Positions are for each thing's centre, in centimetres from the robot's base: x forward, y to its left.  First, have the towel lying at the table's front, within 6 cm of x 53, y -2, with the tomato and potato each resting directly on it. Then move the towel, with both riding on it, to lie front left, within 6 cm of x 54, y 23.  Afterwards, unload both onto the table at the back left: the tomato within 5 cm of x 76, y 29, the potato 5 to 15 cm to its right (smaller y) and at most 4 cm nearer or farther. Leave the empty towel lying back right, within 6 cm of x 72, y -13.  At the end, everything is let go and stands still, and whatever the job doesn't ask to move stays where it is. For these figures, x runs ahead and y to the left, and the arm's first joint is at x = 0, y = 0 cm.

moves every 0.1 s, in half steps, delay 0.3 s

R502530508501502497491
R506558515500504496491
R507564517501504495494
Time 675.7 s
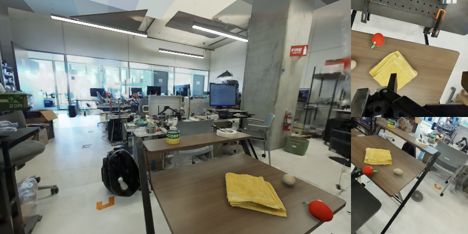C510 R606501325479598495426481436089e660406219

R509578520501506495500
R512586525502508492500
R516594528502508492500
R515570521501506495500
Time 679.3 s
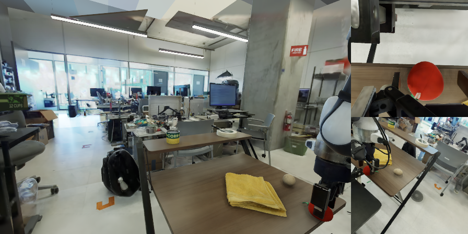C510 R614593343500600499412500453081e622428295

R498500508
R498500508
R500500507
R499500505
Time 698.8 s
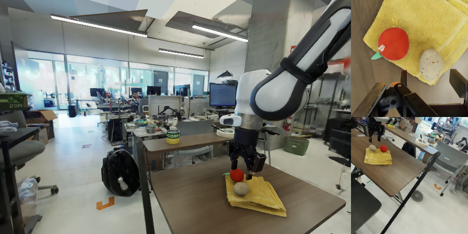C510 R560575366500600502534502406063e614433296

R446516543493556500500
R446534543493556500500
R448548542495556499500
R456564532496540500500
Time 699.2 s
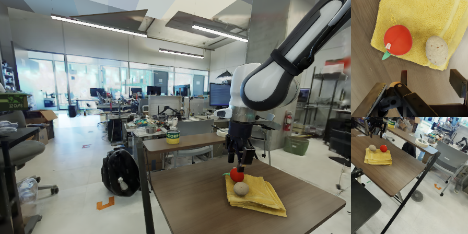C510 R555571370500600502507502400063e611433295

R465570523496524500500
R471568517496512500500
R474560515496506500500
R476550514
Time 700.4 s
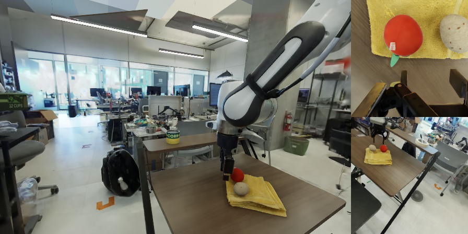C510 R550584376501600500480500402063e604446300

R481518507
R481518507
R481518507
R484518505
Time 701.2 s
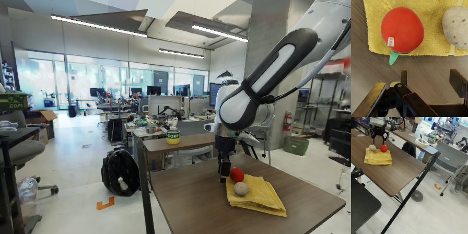C510 R547587377500600500479500402063e602449301

R504494500
R505496497
R504496495
R503496494
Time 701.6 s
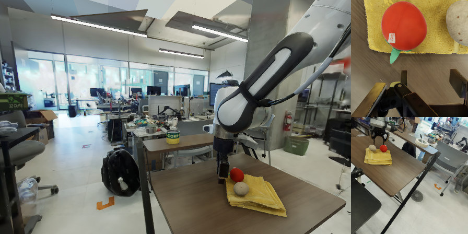C510 R547588378500600500479500402063e601451301

R503496494
R503496494
R503496494
R503496494
R503496494
R502496496
R502496496
R502496496
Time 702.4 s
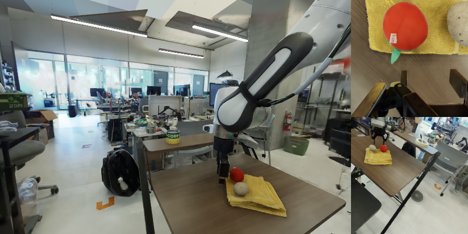C510 R547588378500600500479500402063e601451301

R502496496
R500498496
hold
hold
hold
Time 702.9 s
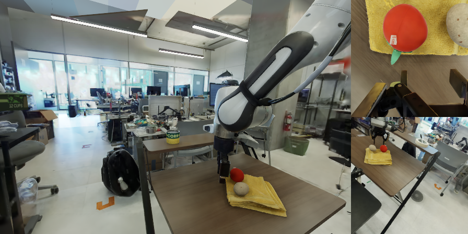C510 R547588377500600500479500402063e601451301

hold
hold
hold
R499518503500500500527
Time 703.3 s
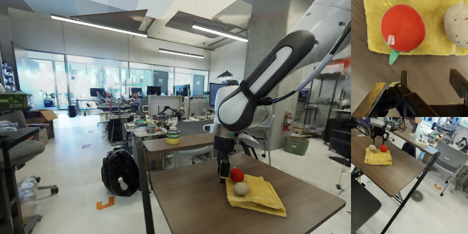C510 R547588377500600499479499402063e601450301

R499536503500500500527
R499552503500500500523
R499564505500500500513
R494566510
R489560518
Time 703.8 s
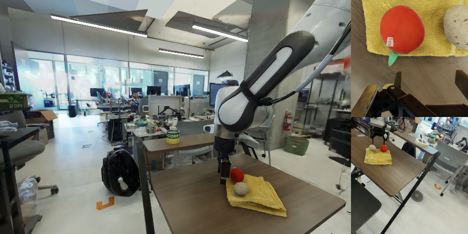C510 R547588377500600499479499402076e602450301

R495544519505500504500
R504528519506500503500
R519508512506498503500
R533494504505494504500
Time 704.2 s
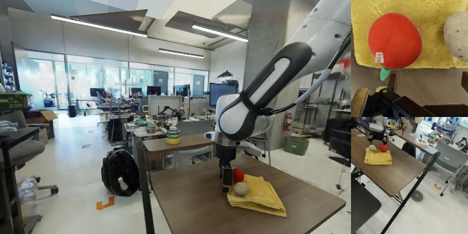C510 R549595374502600497479497402090e601454302

R551492491504490502500
R562490480504486502500
R567492473504484502500
R570494469503484501500
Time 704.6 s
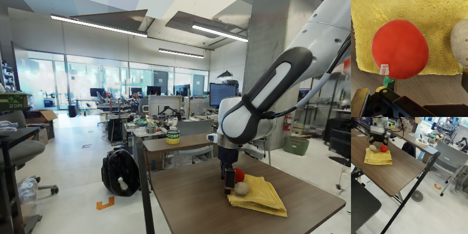C510 R552597375501600498481498402090e602454303

R565496469504484500500
R560498472504484500500
R549500476504486500500
R538502482504488500500
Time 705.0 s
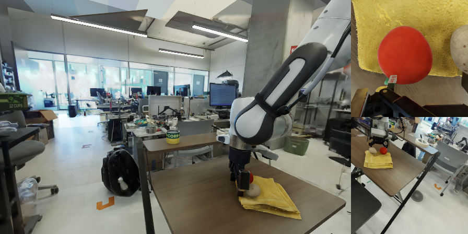C510 R561596372500600497486497401090e606450303

R518486492505490501500
R500470500507494500500
R488436507507496500500
R482408508506496499500
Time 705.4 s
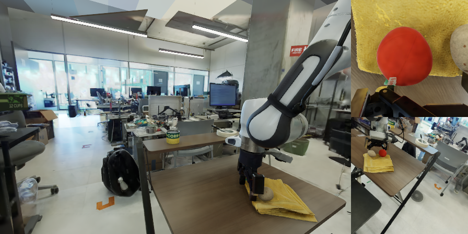C510 R569597367500600497492497400090e610445303

R488386507
R497374502
R502406499
R507444496
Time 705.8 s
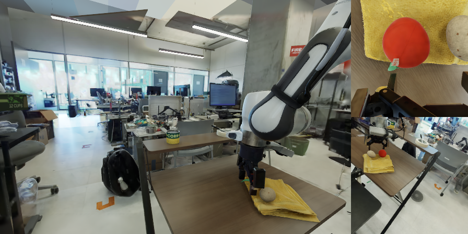C510 R567589368498600498494498400090e611440300

R507480496
R508502498
R505508501
R501506506
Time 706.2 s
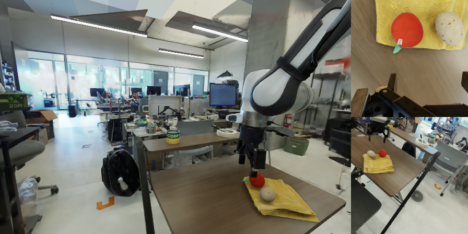C510 R567575368498600499495499400090e614432295

R501504509
R499502510
R498502508
R498502508
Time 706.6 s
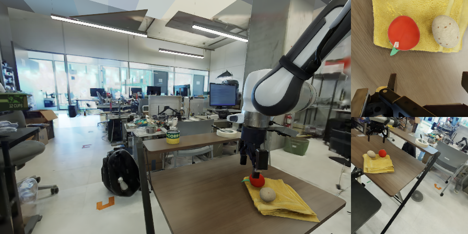C510 R567575367499600498496498400090e614431294

R498502508
R498502508
R498504508
R499504505
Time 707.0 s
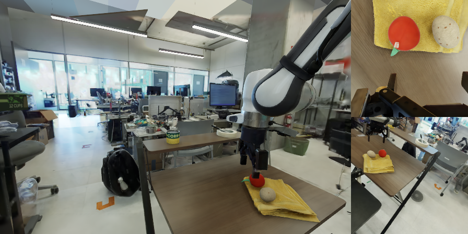C510 R567575367500600499495499400090e614431294

R499504505
R499504503
hold
hold
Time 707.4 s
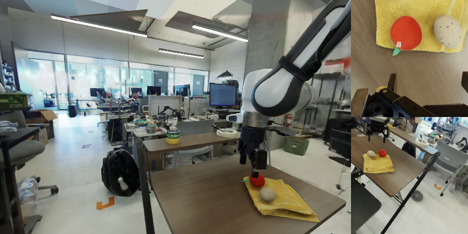C510 R567575368500600499495499400090e614431294

hold
hold
hold
R527484498
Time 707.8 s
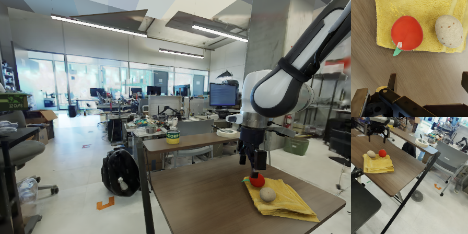C510 R567576368501600499495499400090e614432295

R552470498
R554468497
R575468489499504503500
R588472481499508503500
R603476477499510503500
R583480475499508503500
R583480475499510503500
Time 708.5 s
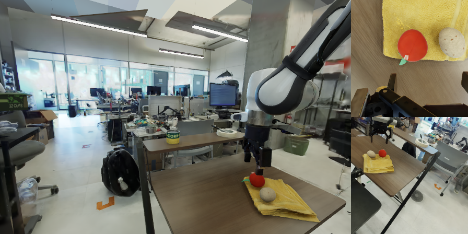C510 R574574370501600500492500400090e616430294

R583482472498510504500
R591482473499512505500
R575484475499510505500
R578484475499512505500
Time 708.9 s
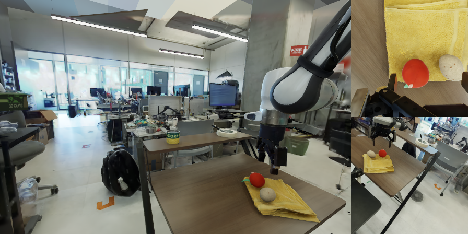C510 R587573370502600500486500401090e621427293

R581486476499512505500
R587488475500514507500
R572486477500510507500
R572498477501512506500
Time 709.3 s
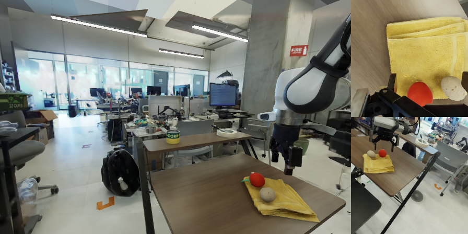C510 R599573369503600499479500402090e626425293

R572510477500512504500
R574520476500514504500
R560518477499510505500
R540528481499506505500
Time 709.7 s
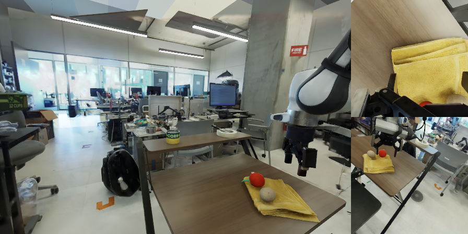C510 R611574369502600500472500404090e630423293

R522536487501502506500
R510542490
R503542489
R503538489
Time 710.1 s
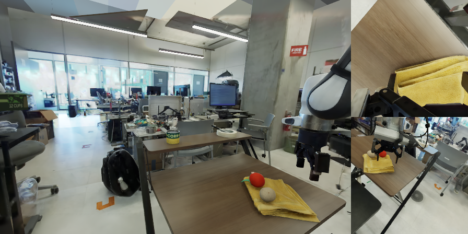C510 R620577367502600499467500406090e632424294

R502530492
R502524496
R503520498
R502518499
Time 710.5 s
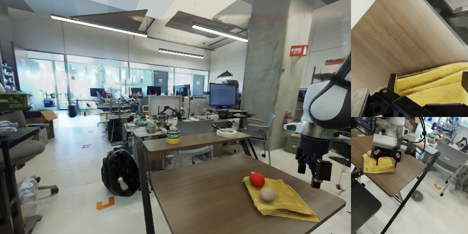C510 R622583366502600500467501406090e632427297

R500520500
R498514501
R498510501
R497506502
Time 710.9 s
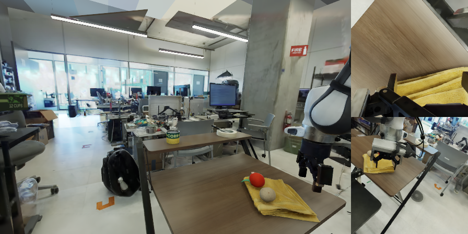C510 R623586366502600500467501406090e632429299

R496502500
R496502500
R496500500
R496502498
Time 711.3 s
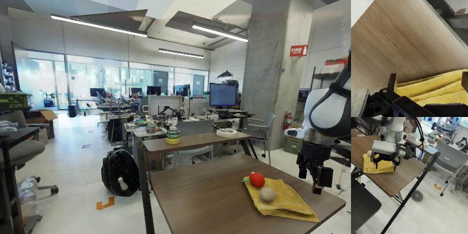C510 R623587366502600500467501406090e632430300

R497500499
hold
hold
hold
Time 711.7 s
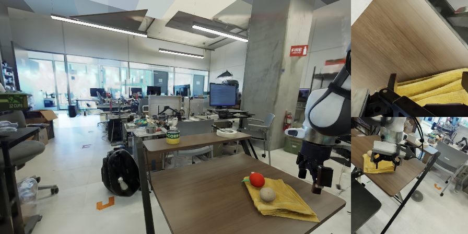C510 R623587366501600500467500406090e632430300

hold
hold
hold
hold
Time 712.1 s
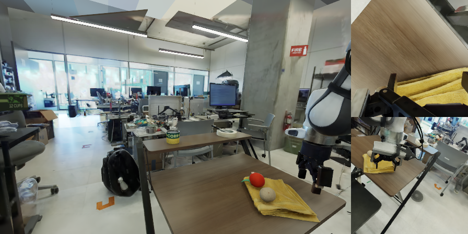C510 R622587366500600500467500406090e633430300

R499518498
R499536498
R500552500
R498562501
R497558506
R496550509
R484532512
